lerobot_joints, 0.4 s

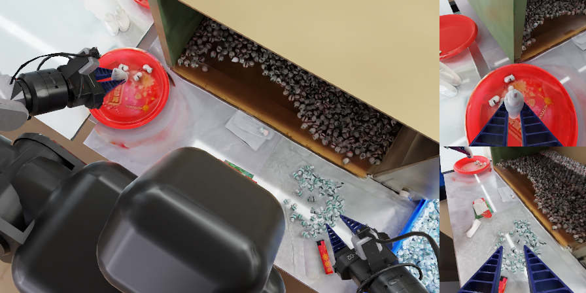R joints 36 -88 2 -122 32 -29 -17, 239 -234 137, 36 75 -55, 90 -44 0, 33. L joints 22 94 -40 -115 -105 27 -76, 268 348 74, 72 -38 -58, -47 -88 1, 17. Camera 87 -45 1139, 15 10 -98, 54 -84 0
{"right_j1.pos": 35.8, "right_j2.pos": -87.5, "right_j3.pos": 2.0, "right_j4.pos": -122.3, "right_j5.pos": 32.0, "right_j6.pos": -29.2, "right_j7.pos": -16.6, "right_grip.pos": 32, "left_j1.pos": 21.9, "left_j2.pos": 94.5, "left_j3.pos": -39.8, "left_j4.pos": -114.7, "left_j5.pos": -105.3, "left_j6.pos": 27.4, "left_j7.pos": -76.1, "left_grip.pos": 17}

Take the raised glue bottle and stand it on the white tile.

{"right_j1.pos": 38.2, "right_j2.pos": -75.6, "right_j3.pos": -1.5, "right_j4.pos": -100.3, "right_j5.pos": 28.5, "right_j6.pos": -43.8, "right_j7.pos": -25.0, "right_grip.pos": 33, "left_j1.pos": 21.2, "left_j2.pos": 94.4, "left_j3.pos": -41.3, "left_j4.pos": -99.5, "left_j5.pos": -107.6, "left_j6.pos": 33.1, "left_j7.pos": -93.4, "left_grip.pos": 10}
